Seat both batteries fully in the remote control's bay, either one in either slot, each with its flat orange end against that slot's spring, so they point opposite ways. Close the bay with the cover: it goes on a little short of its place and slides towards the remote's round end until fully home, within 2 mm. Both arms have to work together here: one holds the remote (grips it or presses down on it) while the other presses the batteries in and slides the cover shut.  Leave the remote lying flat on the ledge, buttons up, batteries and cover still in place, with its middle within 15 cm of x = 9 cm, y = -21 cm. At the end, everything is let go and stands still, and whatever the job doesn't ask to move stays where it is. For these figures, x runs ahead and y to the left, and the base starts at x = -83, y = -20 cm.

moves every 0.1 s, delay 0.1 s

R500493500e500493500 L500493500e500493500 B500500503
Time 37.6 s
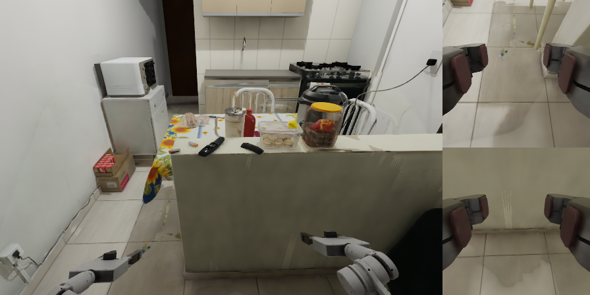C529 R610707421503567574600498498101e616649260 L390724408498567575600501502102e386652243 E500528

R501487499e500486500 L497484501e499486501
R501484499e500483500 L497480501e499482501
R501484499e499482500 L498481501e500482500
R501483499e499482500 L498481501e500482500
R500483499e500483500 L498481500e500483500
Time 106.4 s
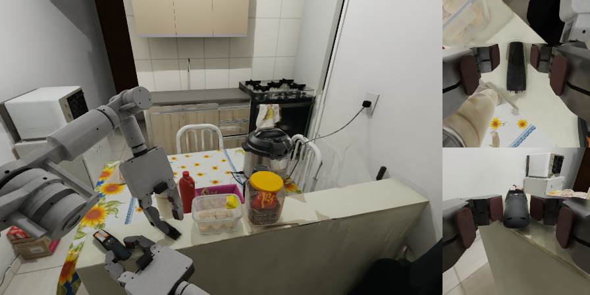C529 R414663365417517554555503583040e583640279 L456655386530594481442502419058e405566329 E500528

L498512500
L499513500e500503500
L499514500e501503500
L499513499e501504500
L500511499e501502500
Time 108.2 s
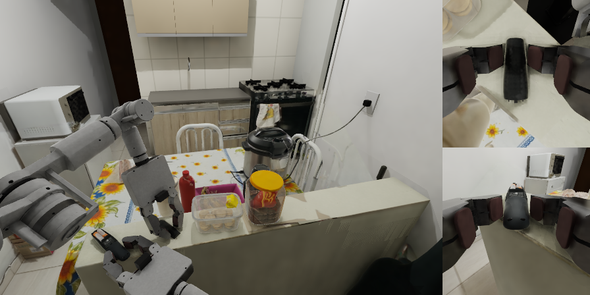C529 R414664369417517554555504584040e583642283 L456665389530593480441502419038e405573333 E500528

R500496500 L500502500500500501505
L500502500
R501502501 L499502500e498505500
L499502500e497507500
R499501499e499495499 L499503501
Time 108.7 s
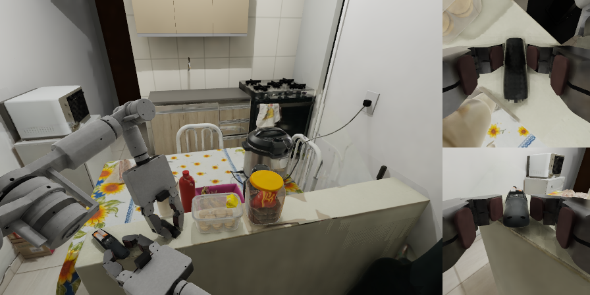C529 R414663369417517554555504583040e583642283 L457665389529593480440502420039e405572333 E500528

Re499491499 L499502500
R500495501 L499501499e497506499
R500497500 L500497499e498506500
R500503500e500496499 L502493499
R501502501e499491498 L502487499
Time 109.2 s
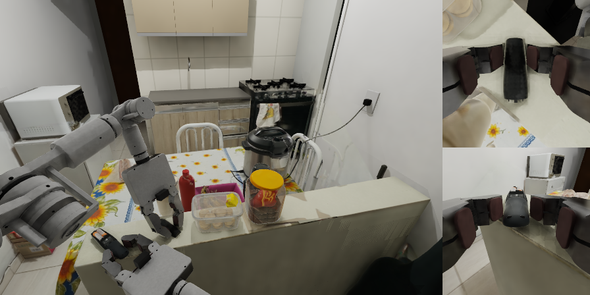C529 R414662368417517553555504584040e583642283 L457664389529594480441501419040e405571333 E500528

R501497501 L500483499
R501498501 L499491500e499500500
R501502501 L500497501
R499503499e498495498
Re499491497
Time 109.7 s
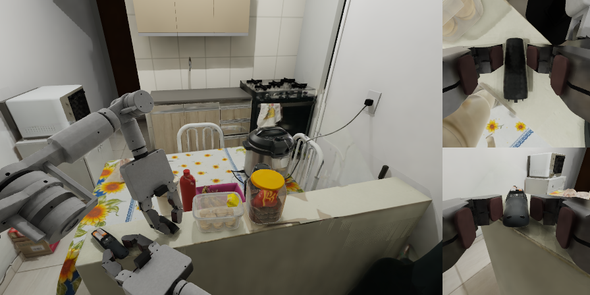C529 R411663367417517554555504583040e580642282 L453660387529594480441501419040e402569332 E500528

R500495501 Le498503500
Le498505500
R500504500e499495498 L500504501
Re499491498
R501497501 L500497499e499502500
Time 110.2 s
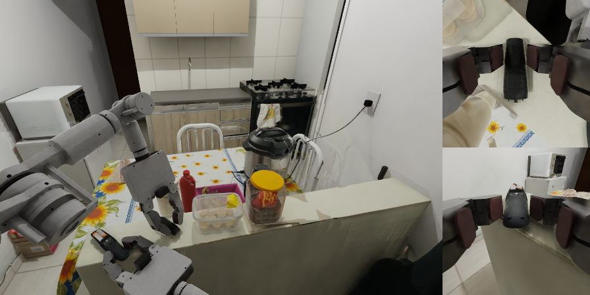C529 R411664368417517554555503584040e580642282 L453661387529594480441501419040e402570332 E500528

L500499500e499505500
R500505500e499495498 L500502501e497507499
Re498491498
R500496501 L501498498
R500500500
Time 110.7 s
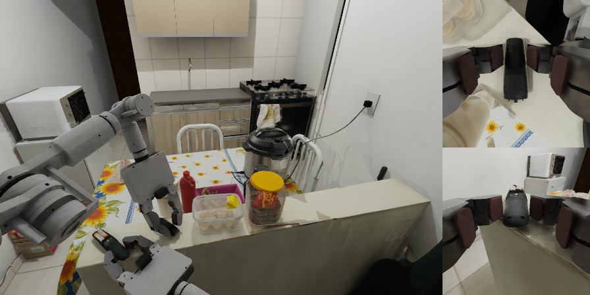C529 R414662365417517554555503584040e583640279 L455660384529594480441501419040e405569329 E500528

R500503500
R501502501
hold
hold
hold
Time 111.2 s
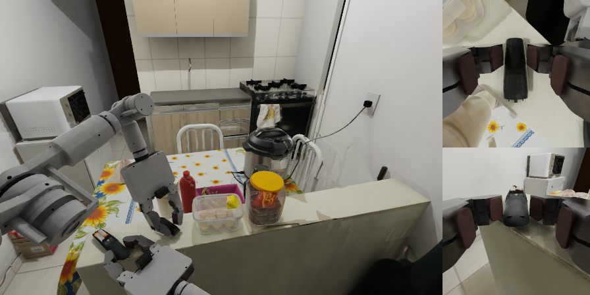C529 R414662365417517554555503583040e583640279 L456659385529594480441501419040e404569329 E500528

hold
L500497501500499500500
L500495500500497500500
L500490500500495500500e488515499
L499487501501493499500
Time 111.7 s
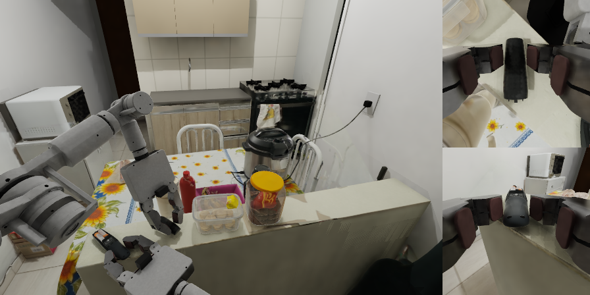C529 R414662365417517554555503583040e583640279 L456658384530594481444501417040e403571329 E500528

R499502499e499495499 L491491501501486500500
Re499491498 L485491501501479501500e474539492
R500495500 L479492499501473501500
L477492500501470501500
R501502501 L472493500501466502500
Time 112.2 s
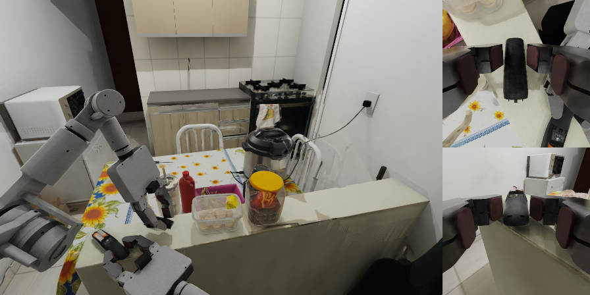C529 R413662365417517554555503584040e582640279 L449652385533594494479501402040e391589325 E500528

R500502500 L469493500501463503500
L465494499500459502500
L463495499500456502500
L461497499499454501500
L460497499500452500500
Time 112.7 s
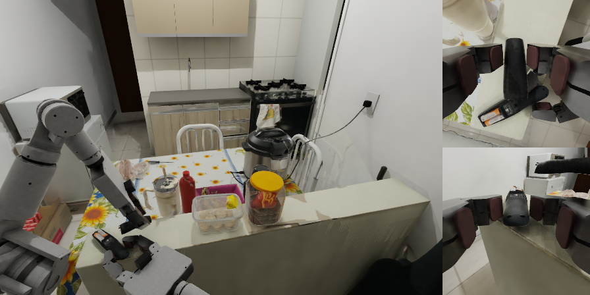C529 R413662365417517554555504583040e582640279 L429649384524596517556501417040e387606318 E500528

L461498498501452499500e522522489
L461500498502452499500e526520490
L462501499504451499500
L464502498505453499500
L466503498505455500500
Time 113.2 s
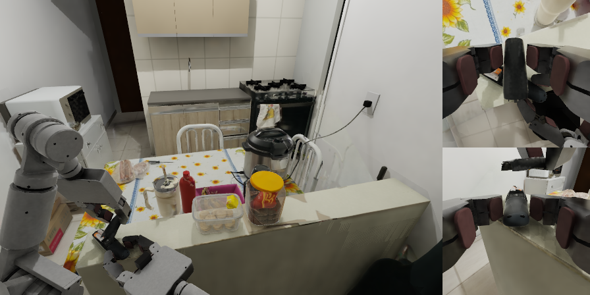C529 R413662365417517554555504583040e582640279 L406648384499594534600501498040e397617312 E500528

L470504498505457501500
L473504498504462502500
L476505498504466502500
L479504499503471503500
L482504499501474503500
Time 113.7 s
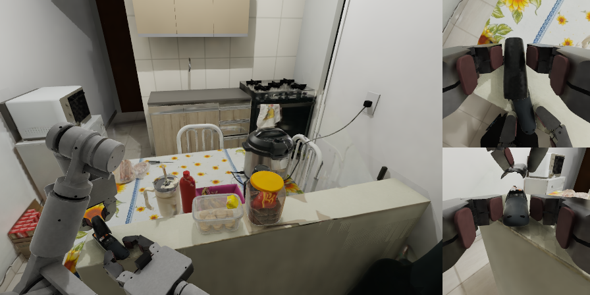C529 R414662365417517554555504583040e582640279 L389650383471590531573500568040e408620309 E500528

L491507499501484502500
L499511497500493501500
L502509497e493504498
L503505498e489503500
hold
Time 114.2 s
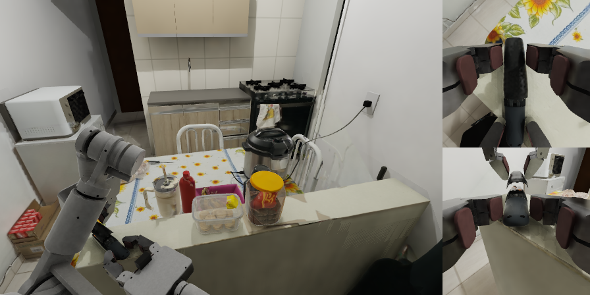C529 R414662365417517554555504583040e582640279 L387653383463589525557501582040e411620309 E500528

hold
hold
hold
L500504500498501498500
L500508500495502496500
L502509498497501498500
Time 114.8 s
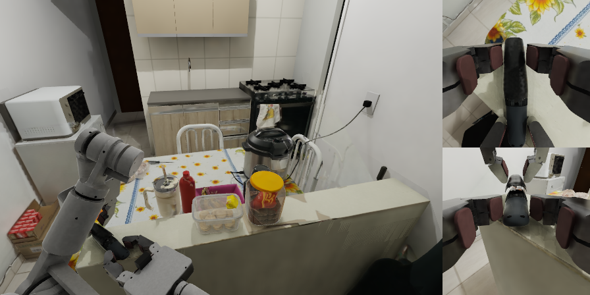C529 R414662365417517554555504583040e582640279 L387656382465591523557502582040e409621309 E500528

L505507497
L505506497e493503499
L503505498e490501500
hold
hold
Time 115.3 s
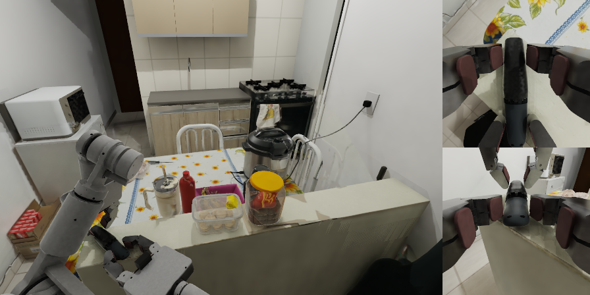C529 R414662365417517554555504583040e582640279 L389658381466591522558502581040e407621309 E500528

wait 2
L501501499
L502503498
L502503498
L501503499
L501503500e493499501
L501502500e492499502
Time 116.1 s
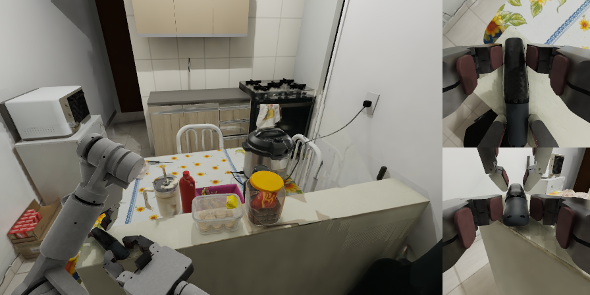C529 R414662365417517554555504583040e582640279 L390660380466591522558502581040e407622308 E500528

L500501499
L501502499
L502501499
L503500498
L504499498
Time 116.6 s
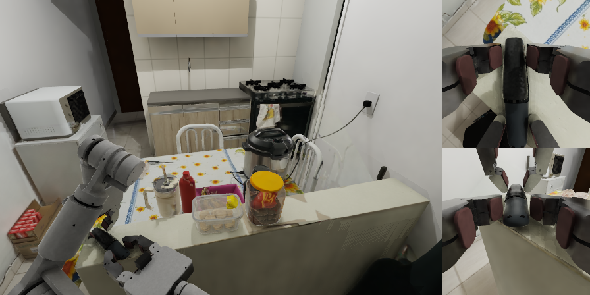C529 R414662365417517554555504583040e582640279 L390661380466591522558502581040e405623308 E500528

L504499498
L504499498e496497503
L504499498e495497503
L501499499
L501499499
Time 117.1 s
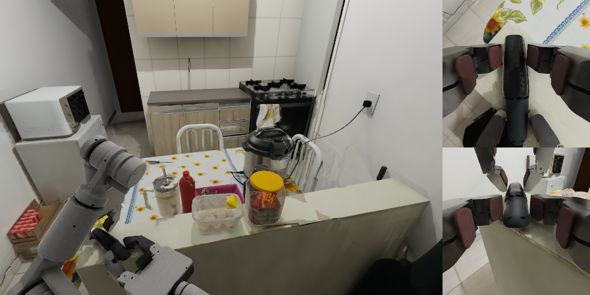C529 R414663365417517554555504583040e583640279 L392660379465591522558502581040e404622308 E500528

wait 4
L499499502
L496499503
L496499503
L499498503500499500500
L500499502
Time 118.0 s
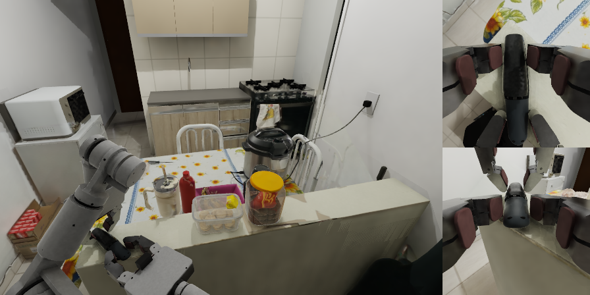C529 R414663365417517554555504583040e583640279 L392660379466591522558502582040e404622309 E500528

L501500502
hold
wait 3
L500498500
L501497499
L500497500
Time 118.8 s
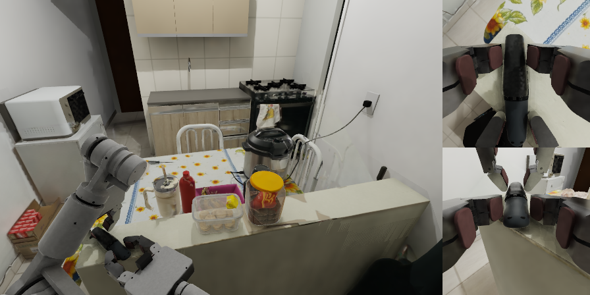C529 R414663365418517554555504583040e583640279 L391660380465591521557503582040e404621309 E500528

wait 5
L500501500
L499502501
L499502501
L500502500
hold
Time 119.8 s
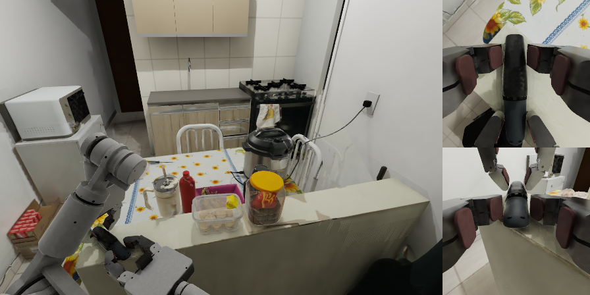C529 R414663365418517554555504583040e583640279 L392660380466591522557502582040e404621309 E500528

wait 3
L500501499
L500501499
L500502500
L500503500
L500502499
L500502499
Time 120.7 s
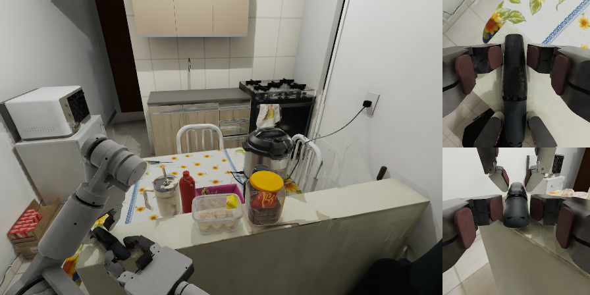C529 R414663365418517554555504583040e583640279 L392661380466591522558502582040e404622309 E500528

hold
Le496498502
Le496498502
hold
hold
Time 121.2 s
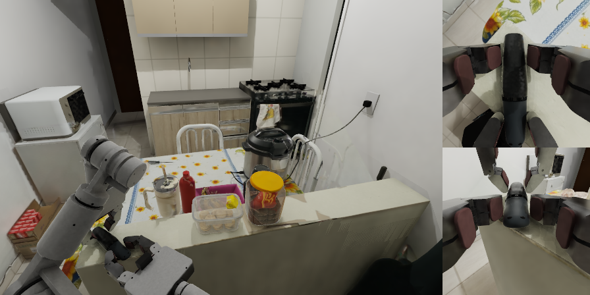C529 R414663365418517554555504583040e583640279 L392661380466591522558502582040e403622309 E500528

hold
L501500499
L502500498
L502500498
L502500498
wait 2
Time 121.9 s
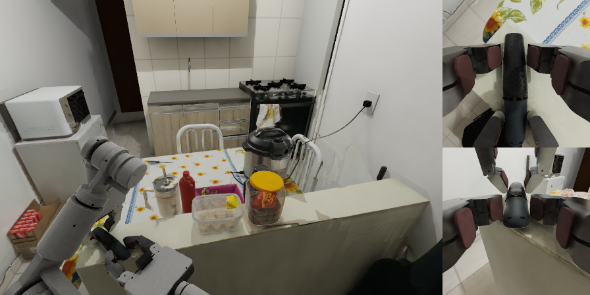C529 R414663365418517554555504583040e583640279 L392661380466591522557502582040e403622309 E500528

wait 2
L501500500
L501500500501500502500
L502499499
L503500498
L502500499
L502499499501500501500
L503499499
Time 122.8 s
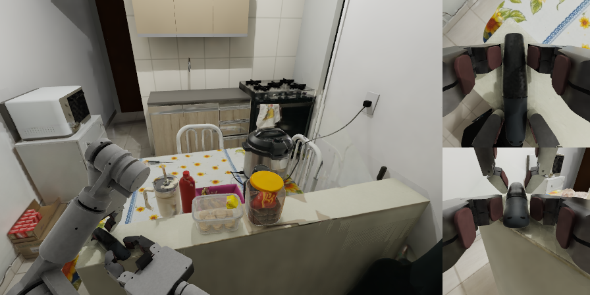C529 R414663365417517554555504583040e583640279 L393661379464590523557502582040e404623308 E500528

L503499499
L502499499
Le496498502
Le496498502
hold
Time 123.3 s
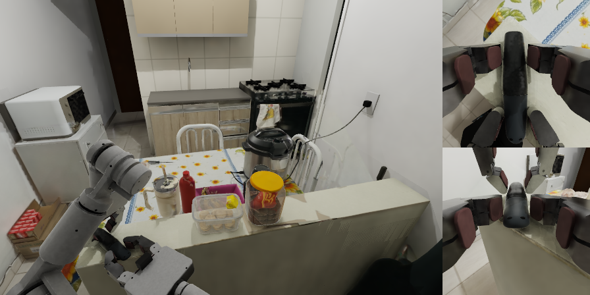C529 R414663365417517554555504583040e583640279 L394661379464590523557502582040e404623308 E500528

hold
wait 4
R500500500500500500536 L500500500500500500540
R500500500500500500536 L500499500500500500540
R500498500500500500510 L500499500500500500537
R500497500 L500498500500500500525
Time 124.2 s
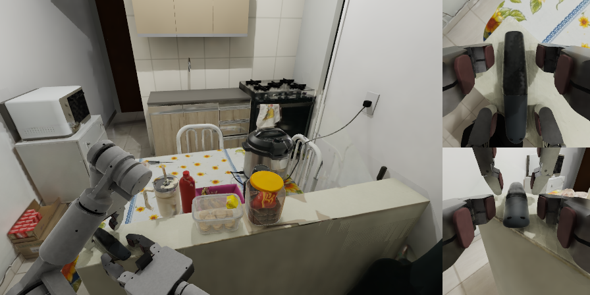C529 R414663365418517554555503583072e583640280 L394661379463590523557502582086e404623308 E500528

R499496502e502494511 L500496500500500500508
R497495503e500492513 L500493501
R492496504 L500488500
R489498506 L500484500
R488500507 L496479501
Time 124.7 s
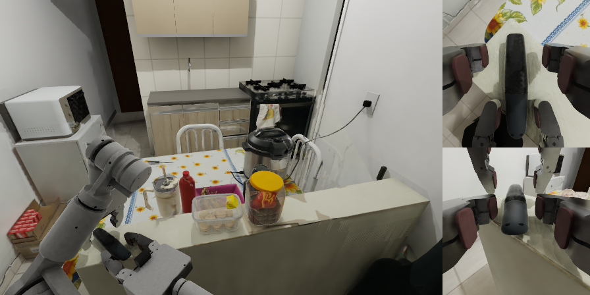C529 R412662367418518554555504583071e581638283 L394658378463590523557503582101e404620310 E500528

R487499509 L492474501499500499500
R488500508e488486514 L479473502498500497500
R489501507e490484516 L468473502498500495500
R491502505 L456479501497499493500
R494503504 L449485502496499492500
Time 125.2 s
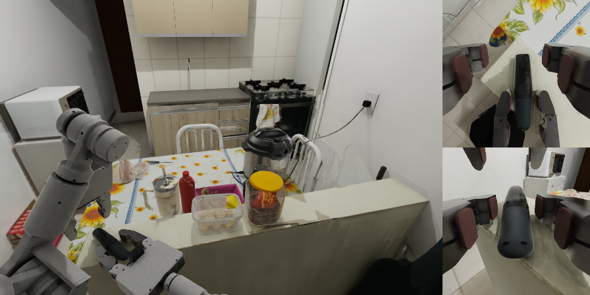C529 R406662371418518554555504583071e575632288 L384646378469593519558502581101e398611316 E500528

R498502502 L454489501497499493500
R500502500 L462490501498499495500
L478494501
Re501496505 L494497501
Re501496505
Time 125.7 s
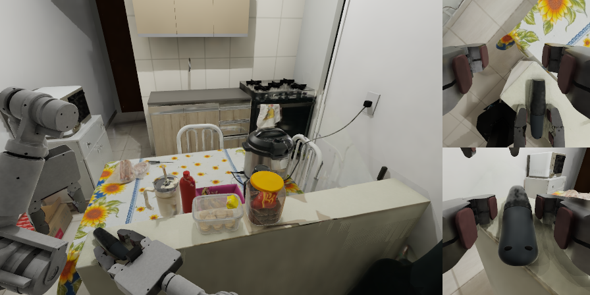C529 R404663371417517554555504583073e573631289 L365641379477596515557501582101e384604319 E500528

hold
hold
hold
hold
R500500501500500500475
